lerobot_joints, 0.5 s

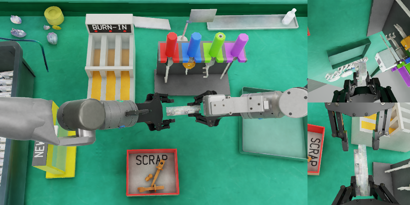R joints 27 56 -43 -104 10 7 51, 397 -98 188, 20 73 -66, 94 5 35, 20. L joints -100 39 129 -112 119 -9 0, 387 -36 209, 28 -69 -67, 94 4 35, 42. Camera 155 24 838, 38 -3 -93, -2 -100 2
{"right_j1.pos": 26.5, "right_j2.pos": 55.6, "right_j3.pos": -43.3, "right_j4.pos": -104.0, "right_j5.pos": 10.0, "right_j6.pos": 7.3, "right_j7.pos": 50.9, "right_grip.pos": 28, "left_j1.pos": -100.4, "left_j2.pos": 39.0, "left_j3.pos": 129.3, "left_j4.pos": -112.3, "left_j5.pos": 119.4, "left_j6.pos": -8.9, "left_j7.pos": 0.0, "left_grip.pos": 58}

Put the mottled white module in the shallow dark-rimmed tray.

{"right_j1.pos": 26.5, "right_j2.pos": 55.6, "right_j3.pos": -43.3, "right_j4.pos": -104.0, "right_j5.pos": 10.0, "right_j6.pos": 7.3, "right_j7.pos": 50.9, "right_grip.pos": 0, "left_j1.pos": -103.2, "left_j2.pos": 42.7, "left_j3.pos": 127.4, "left_j4.pos": -115.4, "left_j5.pos": 119.1, "left_j6.pos": -11.6, "left_j7.pos": 2.6, "left_grip.pos": 58}
